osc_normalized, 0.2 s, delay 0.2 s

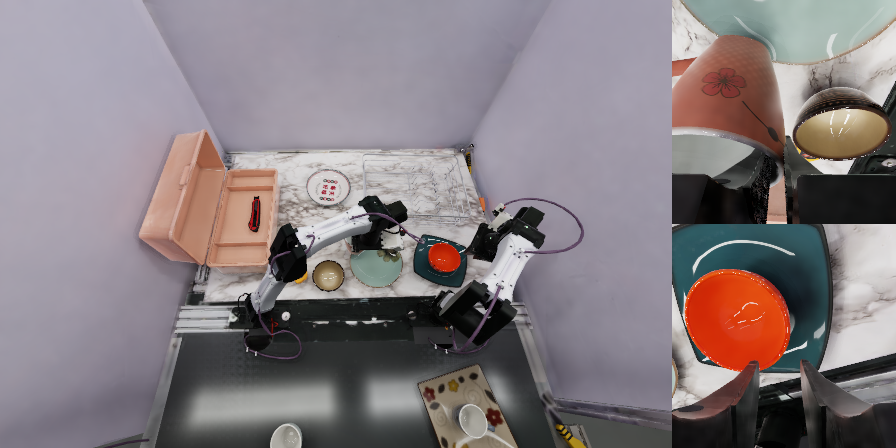R 174 -405 146, 42 2 -91, -38 -90 -20, 28. L 199 -27 132, 4 0 -100, -100 -1 -4, 9. Camera -167 41 950, 49 0 -87, -1 -100 0

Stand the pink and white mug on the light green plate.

[0.000, 0.000, 0.000, 0.000, 0.000, 0.000, 0.37, -0.004, -0.031, 0.000, 0.011, -0.002, -0.233, 1.00]
